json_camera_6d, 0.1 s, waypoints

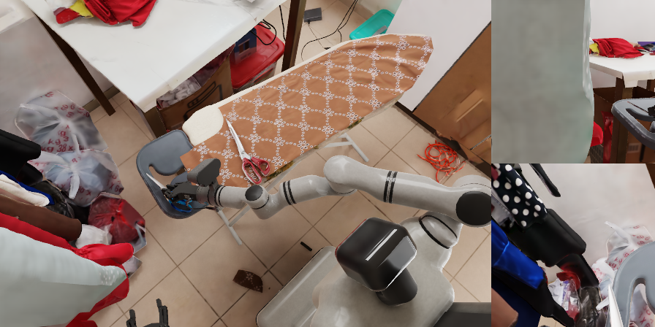R -235 79 1042, -83 -4 56, 51 -49 71, 15. L -249 368 862, -34 -73 59, 93 -34 12, 62. Camera 1034, 0 -37 -93
{"right": {"position": [-0.235, 0.079, 1.042], "rotation": [-0.243, -0.870, -0.429, 0.506, -0.491, 0.710], "gripper": 0.015}, "left": {"position": [-0.249, 0.368, 0.862], "rotation": [-0.115, -0.586, -0.802, 0.933, -0.341, 0.116], "gripper": 0.062}}

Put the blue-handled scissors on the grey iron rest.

{"right": {"position": [-0.235, 0.080, 1.045], "rotation": [-0.244, -0.870, -0.429, 0.504, -0.492, 0.710], "gripper": 0.028}, "left": {"position": [-0.249, 0.368, 0.862], "rotation": [-0.115, -0.586, -0.802, 0.933, -0.341, 0.116], "gripper": 0.062}}
